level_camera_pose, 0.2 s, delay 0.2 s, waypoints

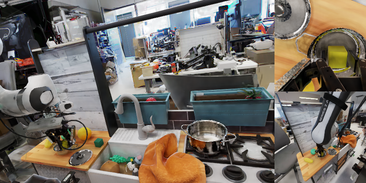R -417 408 628, 0 100 0, -100 0 -1, 44. Camera 428, -6 31 95, 98 18 0
R396602407500600500400500499044

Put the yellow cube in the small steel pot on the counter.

R396582407500600500400500498048
